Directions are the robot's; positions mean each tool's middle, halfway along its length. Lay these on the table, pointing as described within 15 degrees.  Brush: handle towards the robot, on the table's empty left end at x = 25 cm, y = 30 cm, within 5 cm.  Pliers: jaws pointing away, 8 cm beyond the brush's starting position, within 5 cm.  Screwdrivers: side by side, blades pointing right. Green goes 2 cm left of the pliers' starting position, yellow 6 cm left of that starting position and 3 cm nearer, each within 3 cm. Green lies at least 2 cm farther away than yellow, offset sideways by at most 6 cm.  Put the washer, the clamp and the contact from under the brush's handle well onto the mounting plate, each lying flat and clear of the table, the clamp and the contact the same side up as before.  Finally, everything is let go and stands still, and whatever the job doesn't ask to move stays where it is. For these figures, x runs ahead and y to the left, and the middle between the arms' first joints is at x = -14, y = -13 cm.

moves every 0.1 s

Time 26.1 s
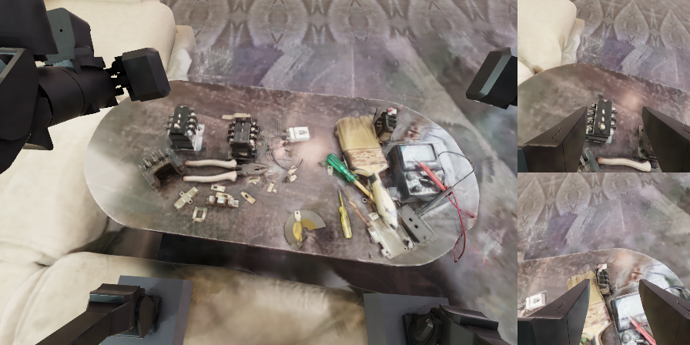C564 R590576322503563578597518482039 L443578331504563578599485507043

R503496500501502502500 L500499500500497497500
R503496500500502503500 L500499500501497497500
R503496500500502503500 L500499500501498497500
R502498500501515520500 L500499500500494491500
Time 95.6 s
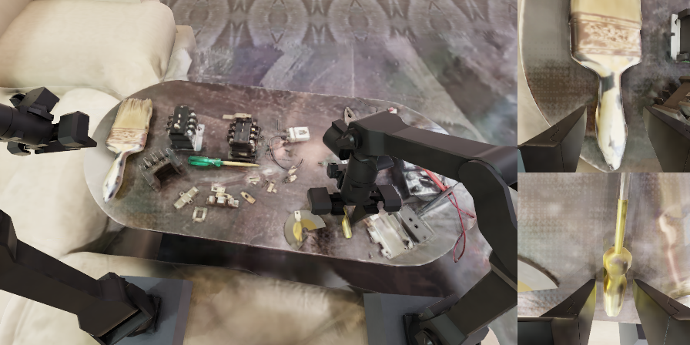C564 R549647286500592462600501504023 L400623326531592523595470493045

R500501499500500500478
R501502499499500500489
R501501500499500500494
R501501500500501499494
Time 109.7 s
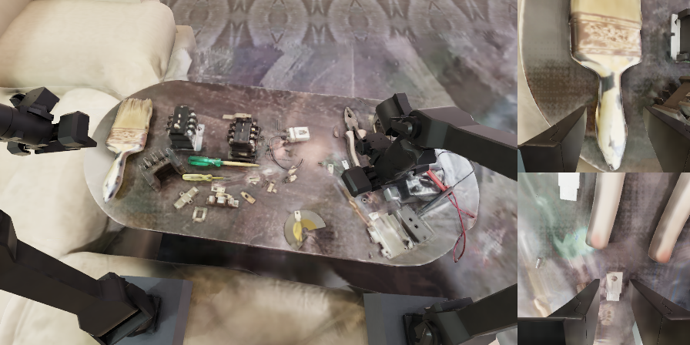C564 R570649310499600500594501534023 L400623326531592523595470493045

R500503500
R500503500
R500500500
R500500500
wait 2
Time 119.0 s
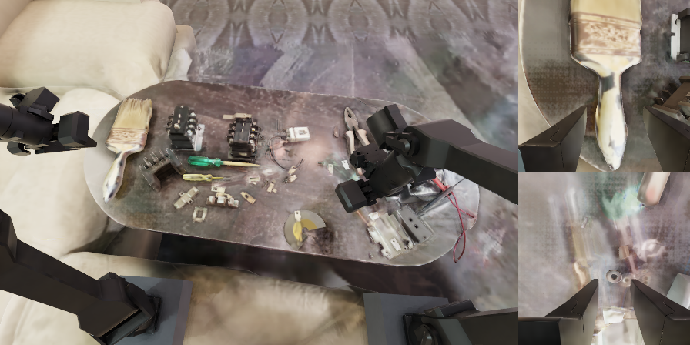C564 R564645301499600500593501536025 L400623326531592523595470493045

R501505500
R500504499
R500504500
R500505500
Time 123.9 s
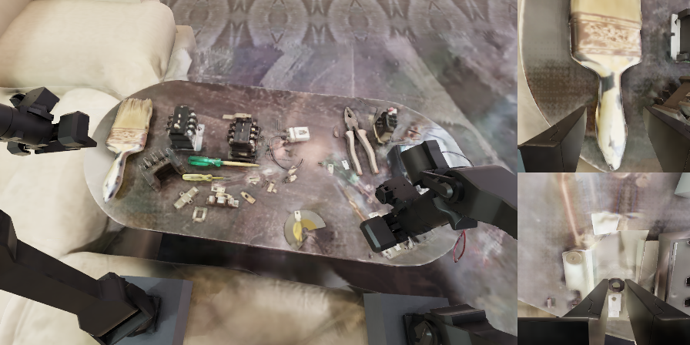C564 R574645281499600499594501535010 L400623326531592523595470493045

R502503497
R501503497
R500503499
R500503501
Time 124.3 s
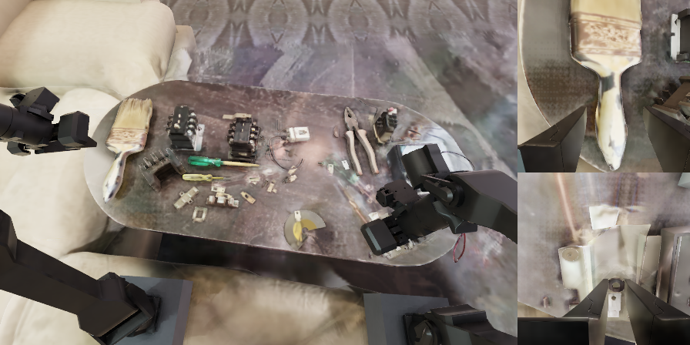C564 R574646280499600499594501535010 L400623326531592523595470493045

R500504501
R500504500
hold
hold
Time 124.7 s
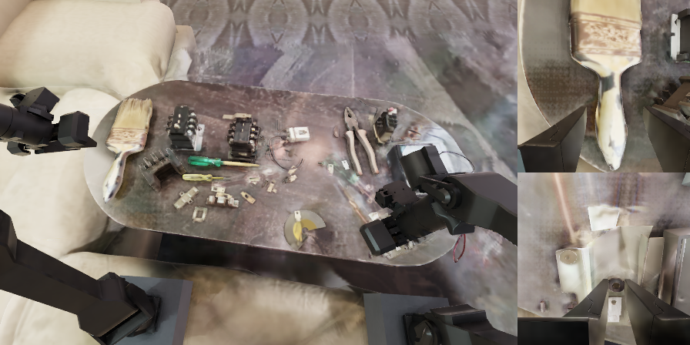C564 R574648280499600499594501535010 L400623326531592523595470493045

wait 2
R500499500500500500514
R500499500500500500509
R500499500500500500508
R499498501500500500495
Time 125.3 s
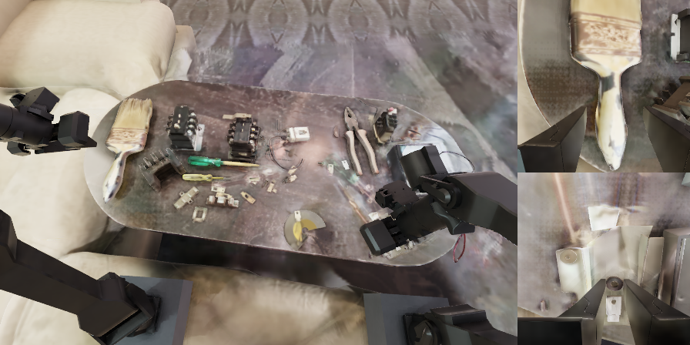C564 R574647280499600499594501535016 L400623326531592523595470493045

R498492503500498500507
R497487505500496500500
R495488508500493500510
R495492508500493500509
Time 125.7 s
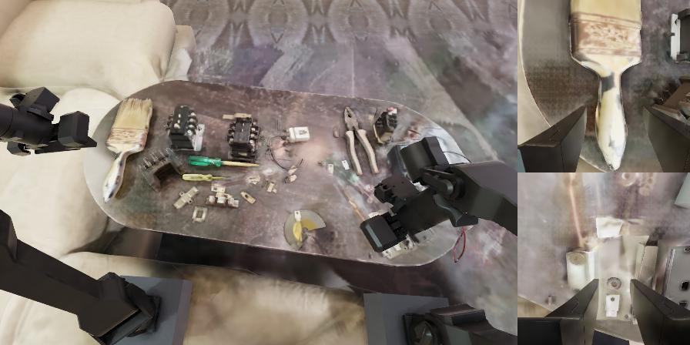C564 R573643282499600499591501541027 L400623326531592523595470493045

R495495508500493500500
R495495507500494500500
R496496507500495500500
R496498506500497500500
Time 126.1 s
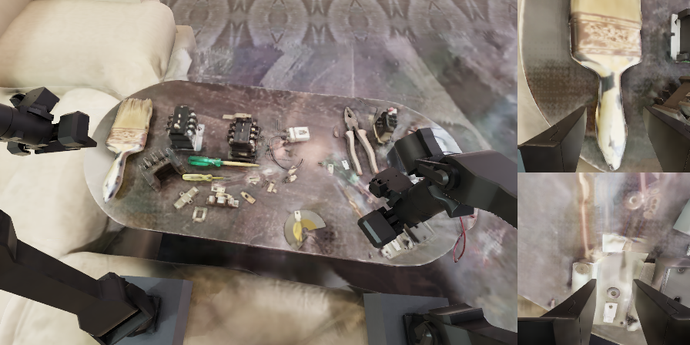C564 R571642285499600499588501548028 L400623326531592523595470493045

R496499505
R496500505500498500500
R497501505
R498501505
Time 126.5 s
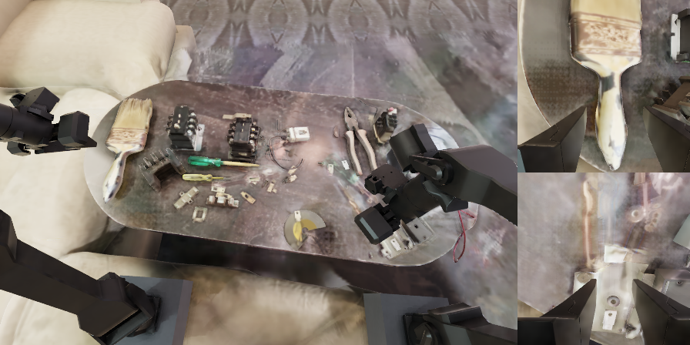C564 R570642288499600499586501550028 L400623326531592523595470493045

R498500504
R498500503500499500500
R498500503
R498501503
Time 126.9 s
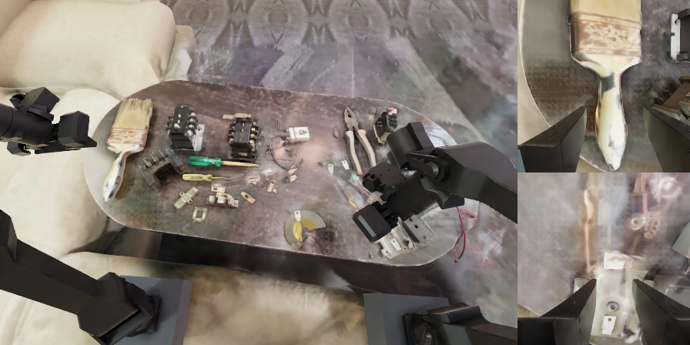C564 R569642289499600499586501551028 L400623326531592523595470493045

R498501504
R498502504
R498502504
R498502503
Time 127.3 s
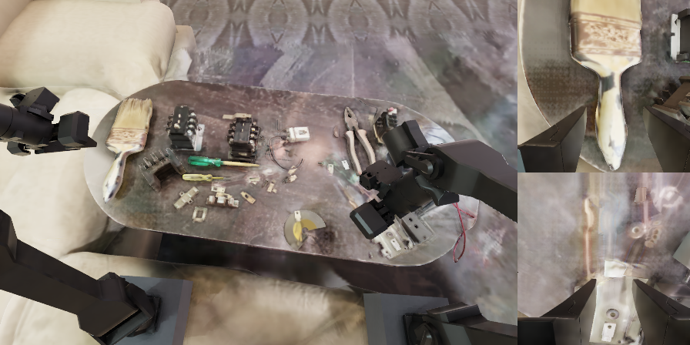C564 R568643290499600499586501551028 L400623326531592523595470493045

R498502503
R498502503
R498501502
hold
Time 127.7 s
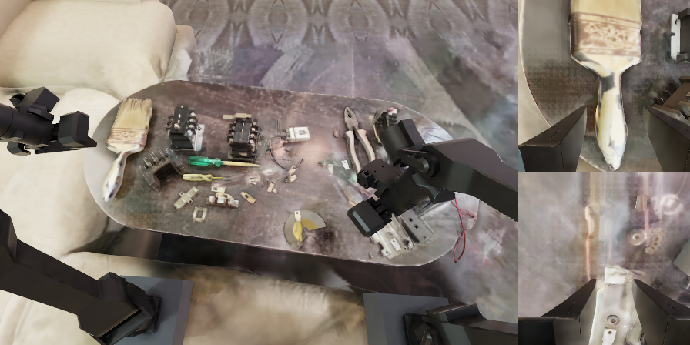C564 R568643291499600499586501551028 L400623326531592523595470493045

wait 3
R500502500
R501504500499501500500
R501505500499502500500
R501504500
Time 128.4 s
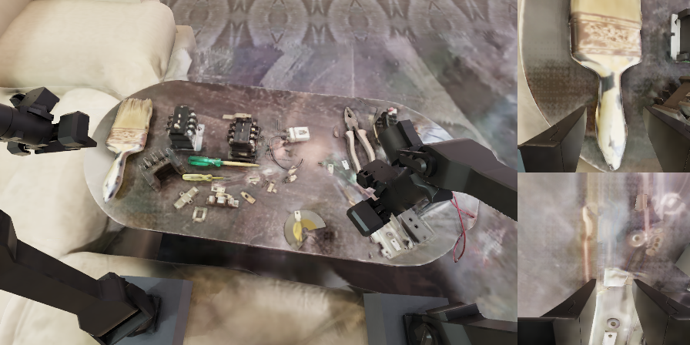C564 R568645291499600499587502550028 L400623326531592523595470493045

R500504499500502500500
R501504499
R501505500500502500500
R501504500500502500500
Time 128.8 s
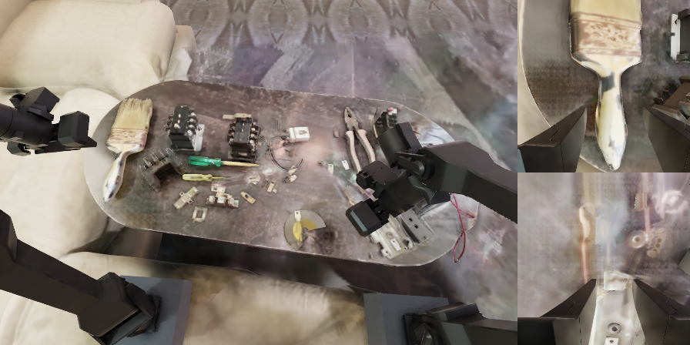C564 R568646291499600499588501548028 L400623326531592523595470493045

R500505500500503500500
R500505499
R501504499
R500503500
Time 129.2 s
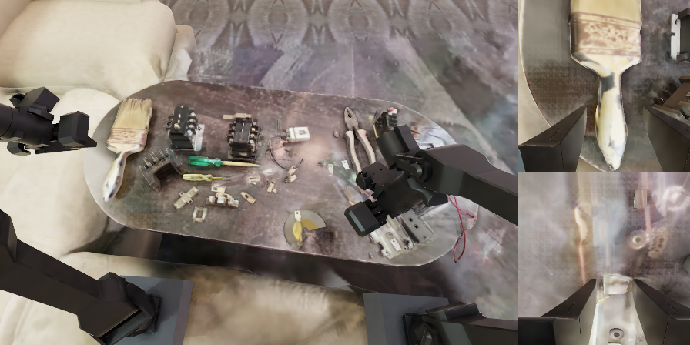C564 R568648291499600499589501546028 L400623326531592523595470493045

R500503500
R500503499
R500503499
R501503500
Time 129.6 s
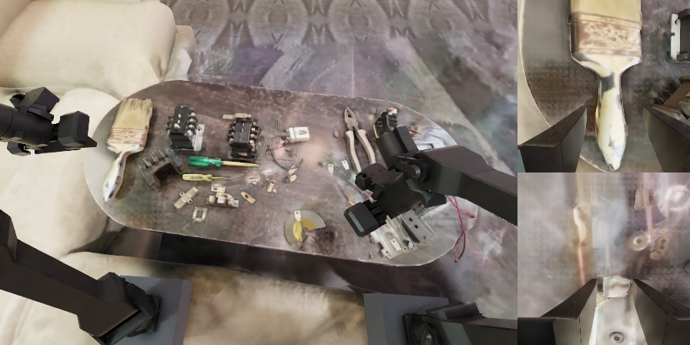C564 R568649291499600499589501546028 L400623326531592523595470493045

R500500500
R500500500
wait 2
R500500500500500500472
R500500500500500500472
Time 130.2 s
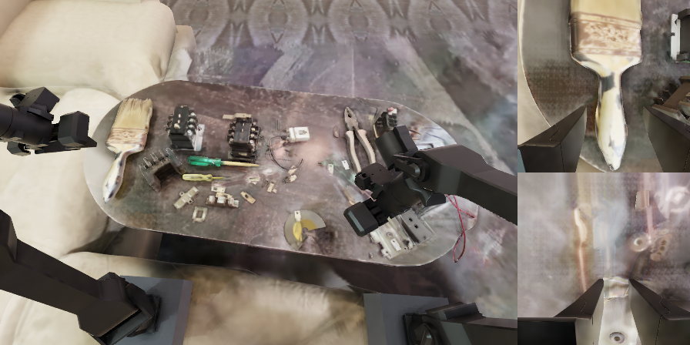C564 R568649291499600499589502546016 L400623326531592523595470493045

R499497500501500501484
R500498499501500500485
R500499499500500500485
R501500500500500500485
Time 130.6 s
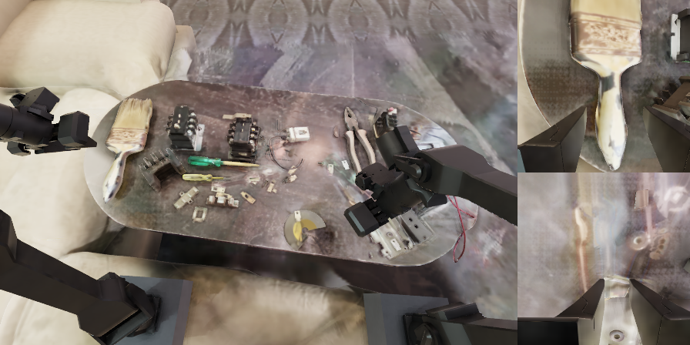C564 R568648291499600500589501546015 L400623326531592523595470493045

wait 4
R501494499
R501488498
R503489496500502500490
R504493495500503500490
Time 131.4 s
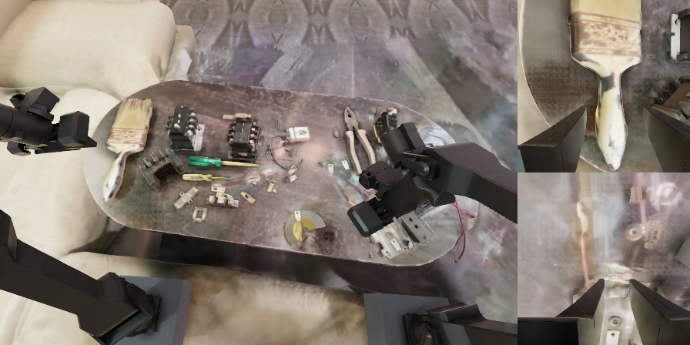C564 R569645290499600499589501545015 L400623326531592523595470493045

R505496494500504500490
R504496494500503500490
R504497495500503500490
R503500496500503500490
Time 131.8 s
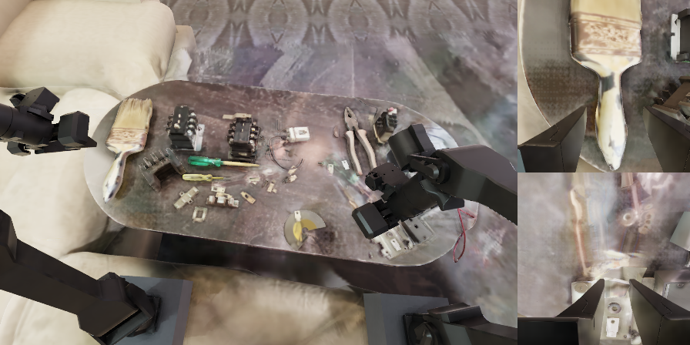C564 R570643288499600500591501541015 L400623326531592523595470493045

R503502496
R503502496500502500490
R503502496
R502502497500502500490
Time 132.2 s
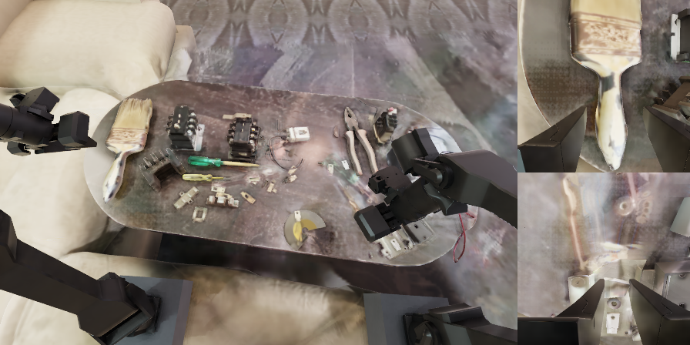C564 R571644286499600499592501538015 L400623326531592523595470493045

R502501498
R502502498500502500490
R502503498
R501504498
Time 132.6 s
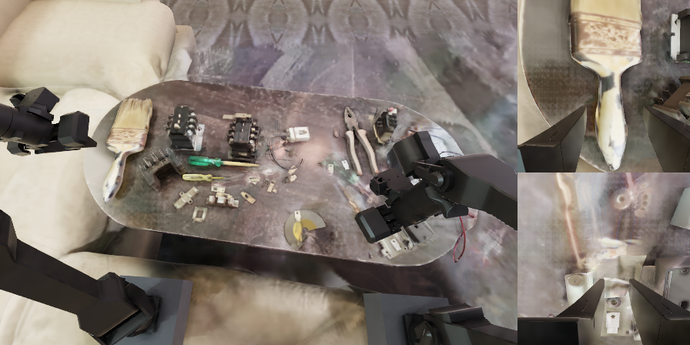C564 R572645285499600499593501536015 L400623326531592523595470493045

R501504498
R501504499
R501505499
R500505500
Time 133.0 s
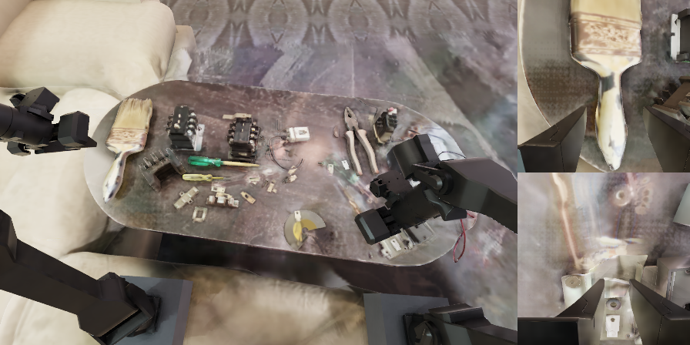C564 R572647285499600500593501536015 L400623326531592523595470493045

R500503500
hold
hold
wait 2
R500500500500501500514
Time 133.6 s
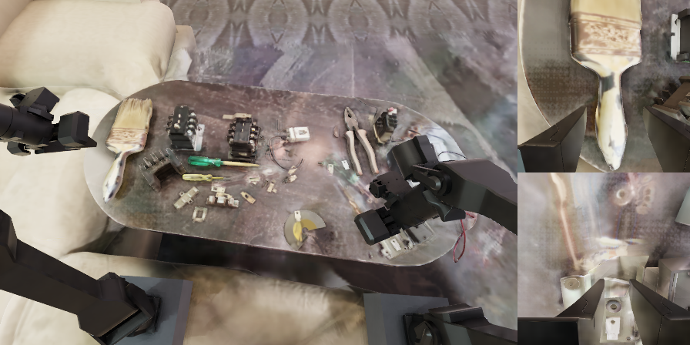C564 R572647285499600500593501536016 L400623326531592523595470493045

R500499500500501500510
R500499500500500500510
R500498500
R499490501
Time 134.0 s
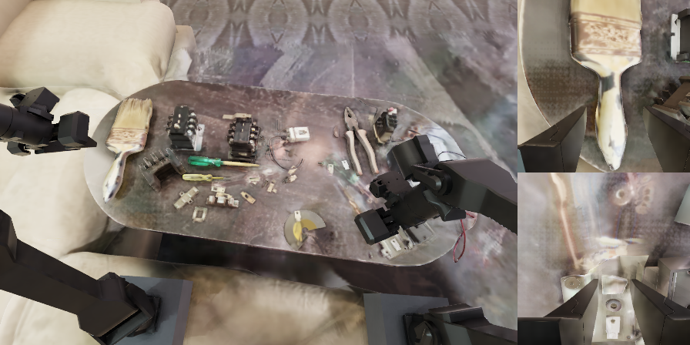C564 R572646285499600500593501536025 L400623326531592523595470493045

R500483500
R500472500
R500465499
R500462500
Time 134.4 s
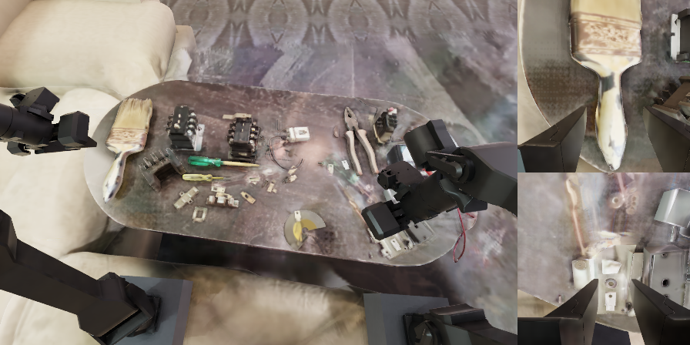C564 R572635285499600500593501536025 L400623326531592523595470493045

R500464499
R500473500
R500481499
R500491500
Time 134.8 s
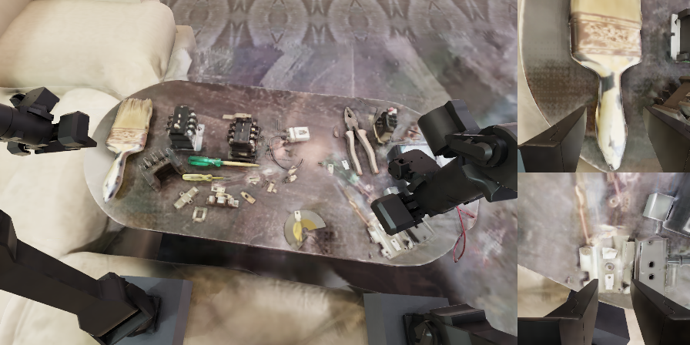C564 R572625285499600500593501536025 L400623326531592523595470493045

R500497500
hold
hold
hold
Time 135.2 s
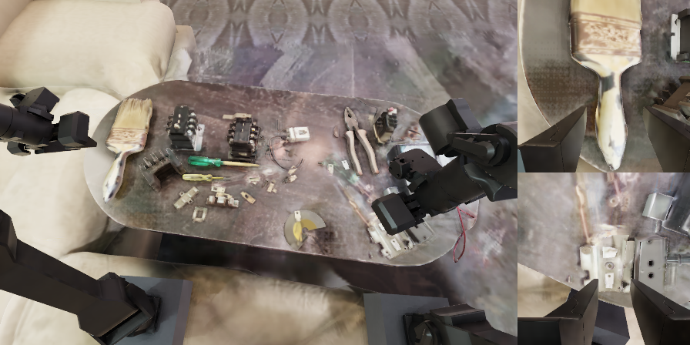C564 R572625285499600499593501536025 L400623326531592523595470493045

hold
hold
hold
hold
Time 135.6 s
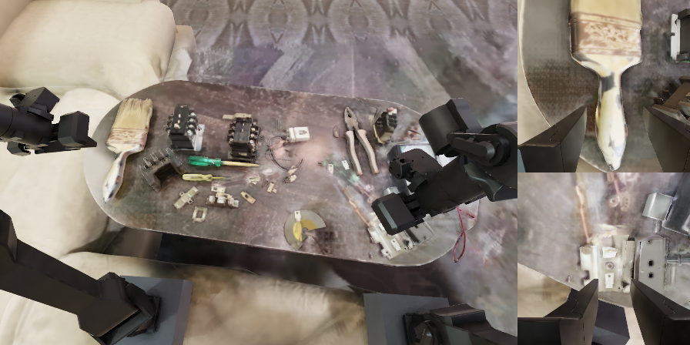C564 R572625285499600500593501536025 L400623326531592523595470493045

hold
hold
hold
hold
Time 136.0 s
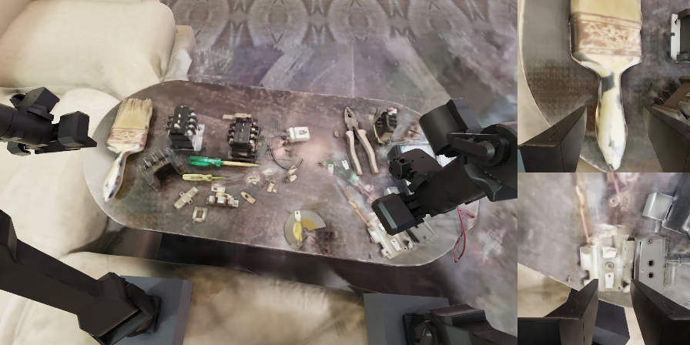C564 R572625285499600500593501536025 L400623326531592523595470493045

done
